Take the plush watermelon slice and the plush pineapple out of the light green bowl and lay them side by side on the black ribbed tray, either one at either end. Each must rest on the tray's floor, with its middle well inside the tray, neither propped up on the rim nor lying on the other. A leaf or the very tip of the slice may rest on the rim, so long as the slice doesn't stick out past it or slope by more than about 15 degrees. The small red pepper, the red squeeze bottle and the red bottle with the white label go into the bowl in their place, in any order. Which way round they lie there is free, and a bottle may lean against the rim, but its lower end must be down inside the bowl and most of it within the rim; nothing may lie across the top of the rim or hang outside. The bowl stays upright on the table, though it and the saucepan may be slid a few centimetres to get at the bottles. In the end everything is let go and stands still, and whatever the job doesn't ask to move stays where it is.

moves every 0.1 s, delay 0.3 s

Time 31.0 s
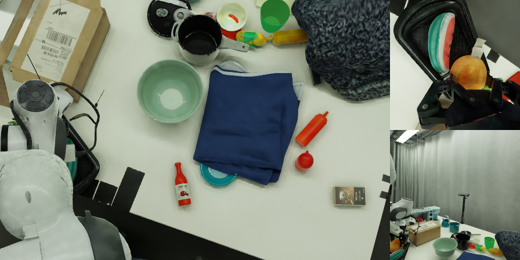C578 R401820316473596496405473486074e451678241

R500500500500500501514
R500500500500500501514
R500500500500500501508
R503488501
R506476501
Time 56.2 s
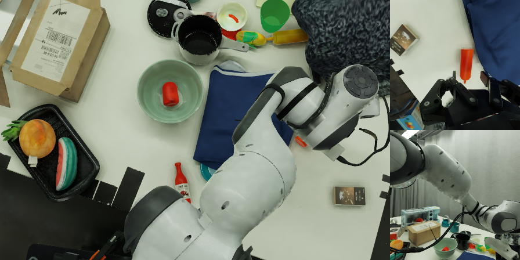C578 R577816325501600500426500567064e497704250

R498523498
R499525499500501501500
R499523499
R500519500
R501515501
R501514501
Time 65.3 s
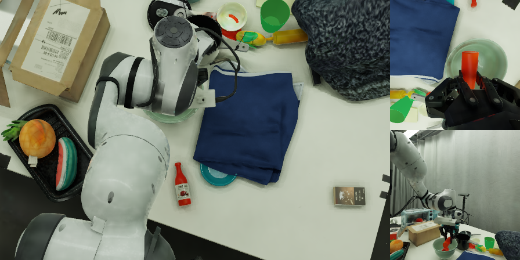C578 R490807345500600500400500491035e466682245

R503514505501495501490
R503512505501495501490
R503512504501496501490
R503512504501496501490
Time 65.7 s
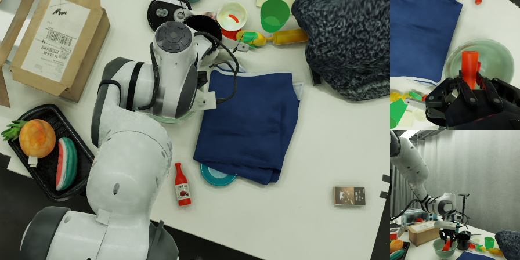C578 R490812345500600500401500488035e467684247

R503510504501496500490
R504507504500497500490
R504504503
R503503504
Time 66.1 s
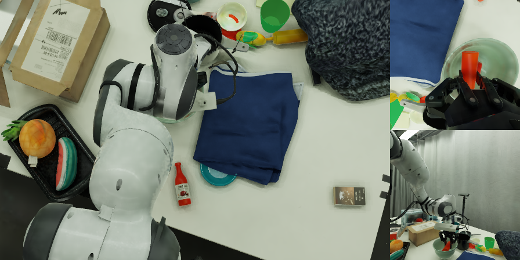C578 R490815345500600500401500486035e467685248

R503502504
R503502504
R503502504
R503502504
R503501504
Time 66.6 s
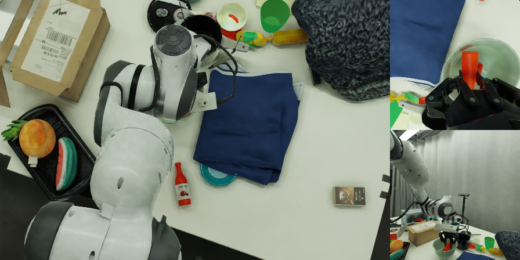C578 R490816345500600500401500485035e467685249

R503501504
R502500502
hold
hold
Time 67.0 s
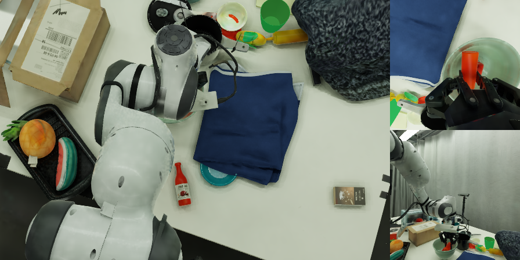C578 R491816346500600500401500484035e468686249

hold
hold
hold
R499499500500500501520
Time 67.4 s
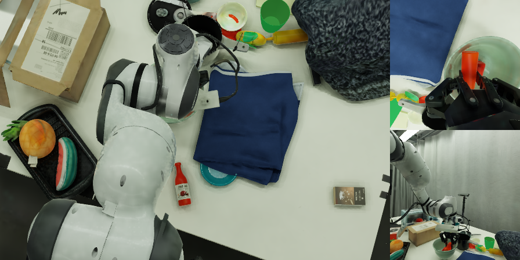C578 R491816346500600500401500484035e468686250

R499499499500500501520
R499499499500500501520
R498499500500500501512
R498485499
R498471499
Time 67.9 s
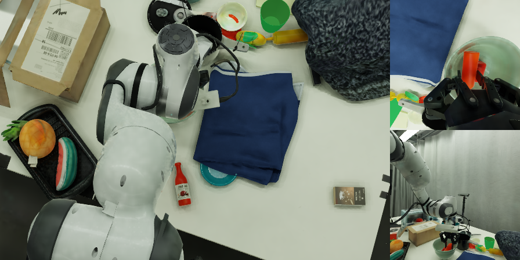C578 R491816346500600500401500484051e468686249

R498460481
R498453462
R498463447
R497476436
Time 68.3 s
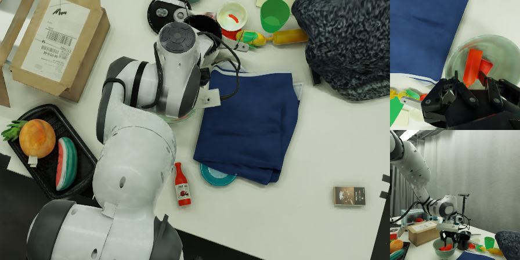C578 R492812347500600501401500484055e467684247

R495487431
R494494442
R494496445
R495497446
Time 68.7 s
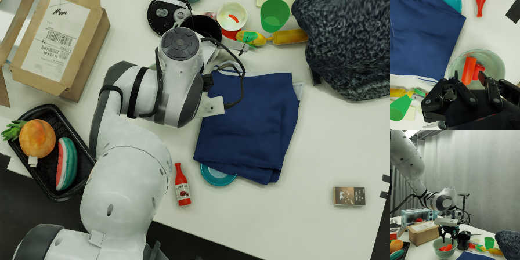C578 R493804337499600501401499484055e465678239

R495497443
R496497452
R497496450502499499500
R497496448
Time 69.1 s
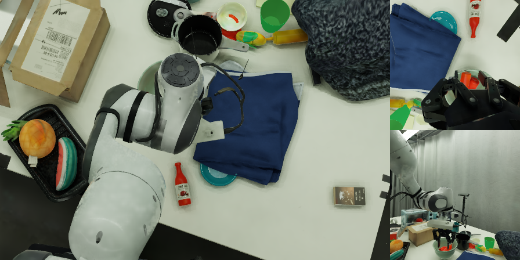C578 R492804322498600499401498484055e462673229

R498496444
R498496452
R499500451
R498504450
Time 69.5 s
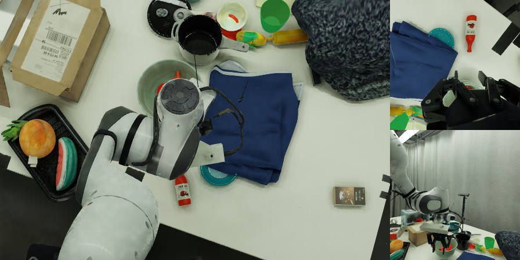C578 R492804311498600499402498483055e459670222

R499508448
R499507455
R499512464
R498515474
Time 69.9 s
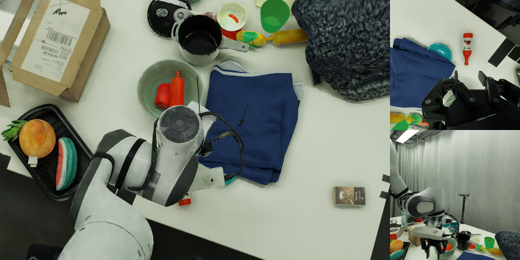C578 R492805299498600499402498483055e455668215

R498517480
R499517484
R500516487
R501515489
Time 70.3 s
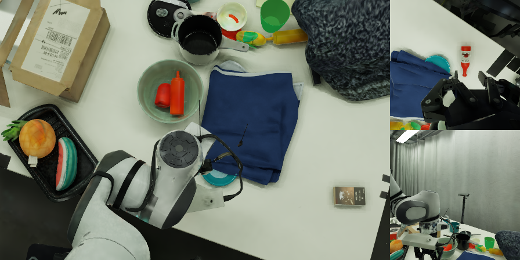C578 R491809290499600499402499483055e454667211

R501514490501499500500
R501513491
R501512491
R501512491
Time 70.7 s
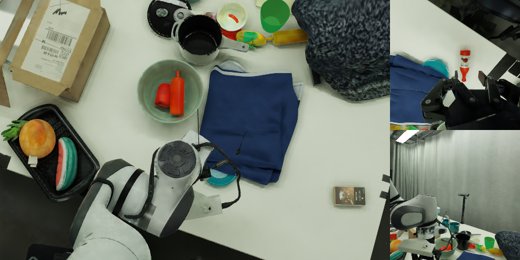C578 R491813287499600500402499482055e455667212

R501510492
R501507494
R501505495
R501503495
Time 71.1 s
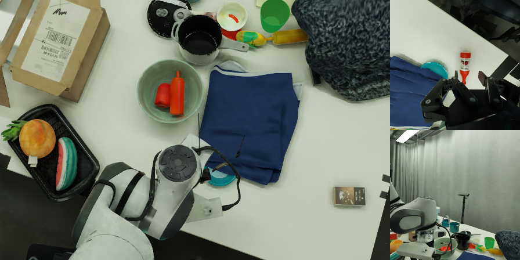C578 R491815286499600500402499481055e455667213

R501503495
R501503495
R501502496
R500501497
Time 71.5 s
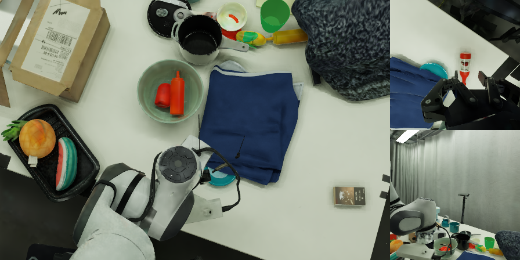C578 R491816286499600500402499481055e456668214

hold
hold
hold
hold
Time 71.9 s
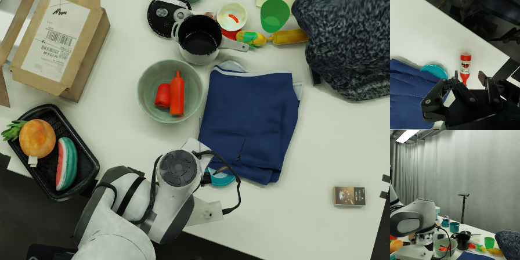C578 R491817285499600500402499482055e456668214

R500508500500500500508
R500516500500500500508
R500521500499501500506
R501523500
R501522501
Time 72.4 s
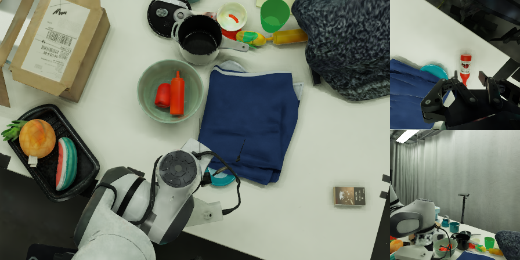C578 R491818285499600501402500482063e457668215

R502518502
R503516503
R503514503
R504513504
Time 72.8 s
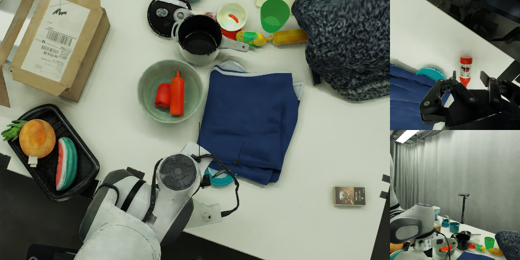C578 R491823284499600501402499482063e459669219

R504513504
R504510505
R503507505
R503504505
